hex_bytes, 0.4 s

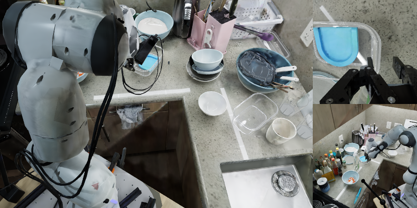R -102 794 735, 8 98 16, -48 18 -86, 41. Camera 880, 0 84 54, 100 0 0

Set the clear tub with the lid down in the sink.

80A81A8EB8008008008C5
